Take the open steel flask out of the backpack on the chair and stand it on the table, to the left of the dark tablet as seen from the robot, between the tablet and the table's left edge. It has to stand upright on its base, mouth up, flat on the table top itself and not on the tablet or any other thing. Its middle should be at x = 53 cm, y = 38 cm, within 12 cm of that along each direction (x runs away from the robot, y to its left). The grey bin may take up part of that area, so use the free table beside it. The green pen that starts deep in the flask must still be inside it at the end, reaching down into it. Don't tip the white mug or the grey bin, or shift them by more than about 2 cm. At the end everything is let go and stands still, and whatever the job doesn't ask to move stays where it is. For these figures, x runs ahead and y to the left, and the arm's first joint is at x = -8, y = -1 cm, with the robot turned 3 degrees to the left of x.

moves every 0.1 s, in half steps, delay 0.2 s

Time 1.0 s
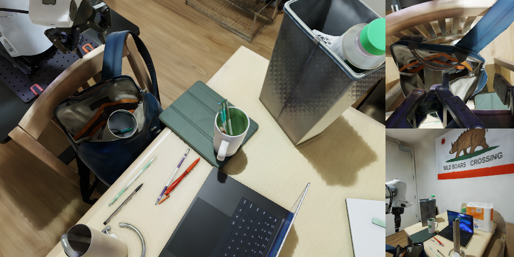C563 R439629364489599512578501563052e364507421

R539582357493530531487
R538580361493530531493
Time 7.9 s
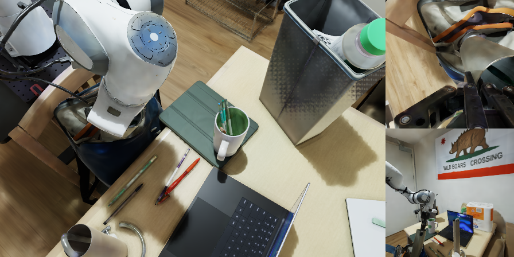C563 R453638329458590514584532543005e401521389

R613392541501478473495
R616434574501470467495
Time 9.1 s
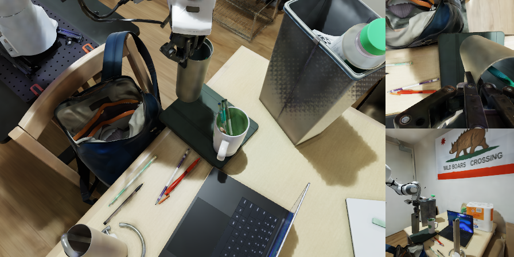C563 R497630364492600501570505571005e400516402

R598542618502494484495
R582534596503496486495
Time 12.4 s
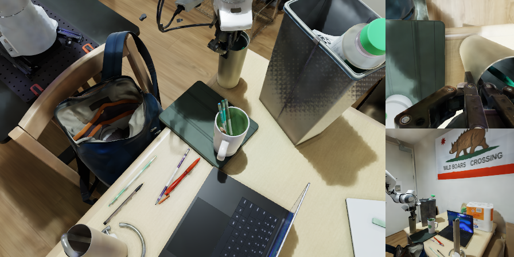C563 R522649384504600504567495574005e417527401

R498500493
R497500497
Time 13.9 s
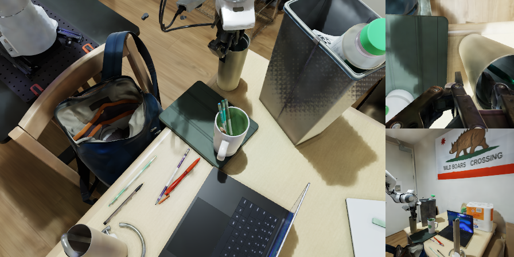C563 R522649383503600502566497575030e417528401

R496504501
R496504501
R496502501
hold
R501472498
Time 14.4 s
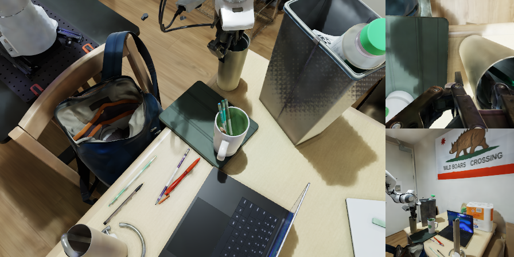C563 R522649383503600502566497575030e417528401

R501446498
R493412495500500500511
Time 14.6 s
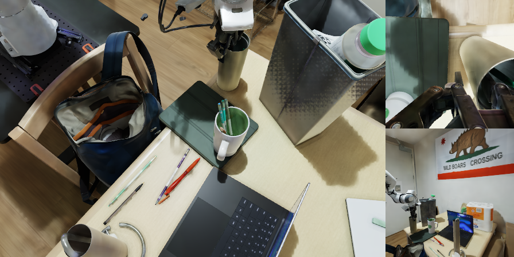C563 R521650383502600502566497575030e417527401

R483384494500500500511
R461372486502500501540
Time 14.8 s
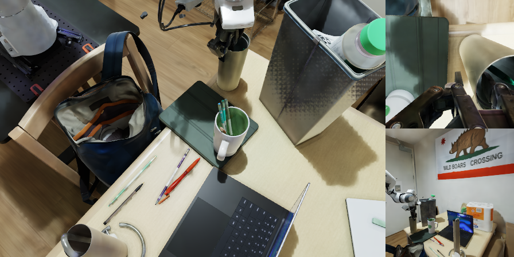C563 R522646382503600501566497575033e415526402

R441370481504500501532
R437392481504500499540
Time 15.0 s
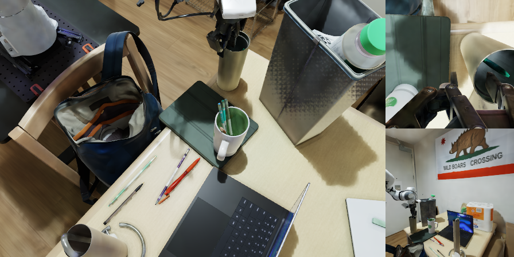C563 R521637381503600499566499575042e412523403

R437416486506500500538
R454452498506498500529
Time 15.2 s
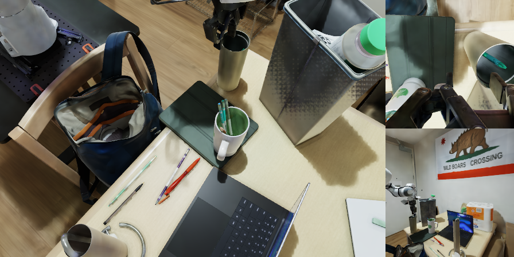C563 R517628379503600499567499575060e407519405

R470478506506498500520
R483494511506498500511
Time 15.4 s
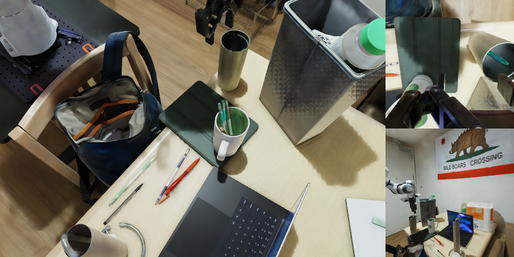C563 R514623377503600498567499574078e403517406

R490500511509498499500
R492500510509498499500
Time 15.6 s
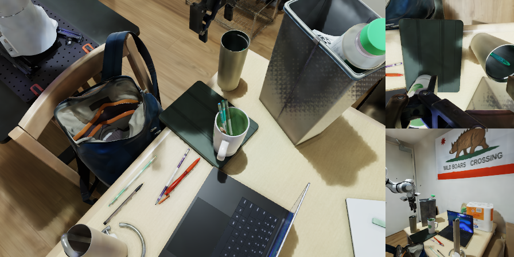C563 R512622377502600498567500574089e402516406

R495496509507498498500
R496494505
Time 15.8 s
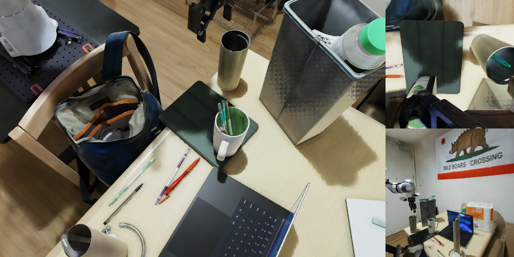C563 R512623378502600499567499574089e401516406

R497494503
R499496504
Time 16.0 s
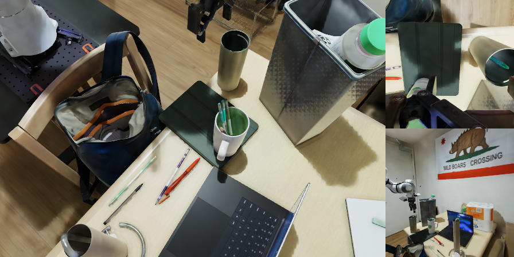C563 R512622378503600501567498575089e401516406

R499498504
hold
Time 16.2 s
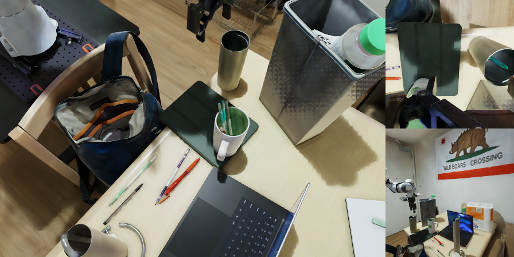C563 R511622378503600501566497575089e401516406

hold
hold
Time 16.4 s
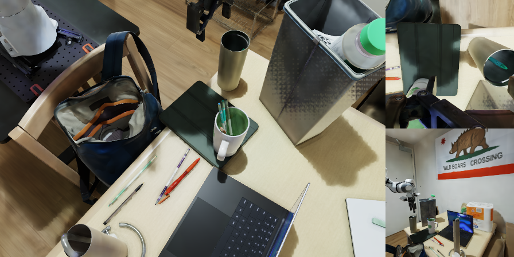C563 R511622378503600501566497575089e400516406

hold
hold
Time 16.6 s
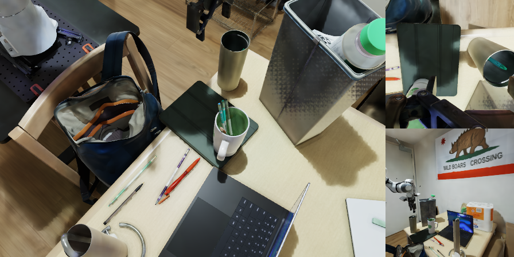C563 R511622379503600502566497575089e400516406

hold
hold
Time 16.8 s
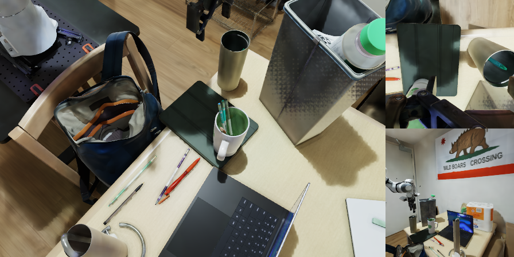C563 R511622379503600502566497575089e400516406

hold
hold
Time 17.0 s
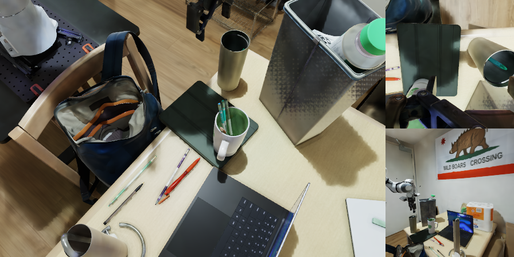C563 R511622378503600502566497575089e400516406

hold
hold
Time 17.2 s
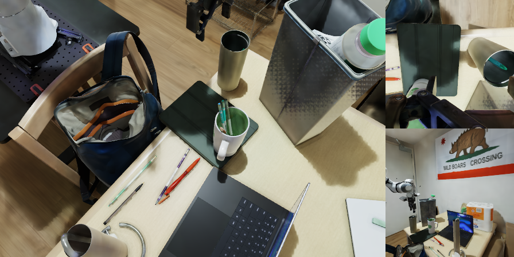C563 R511622378503600502566497575089e400516406

hold
hold
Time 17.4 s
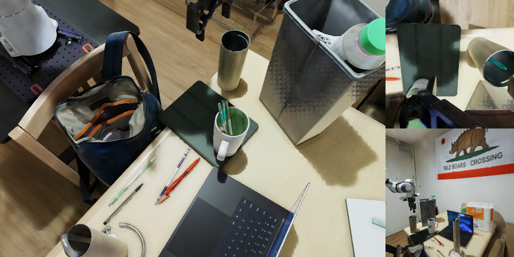C563 R511622378503600502566497575089e400516406

hold
hold
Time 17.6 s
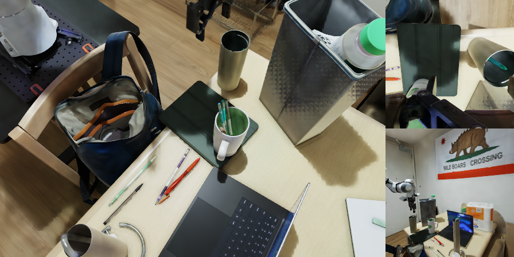C563 R511622378503600502566497575089e400516406

done
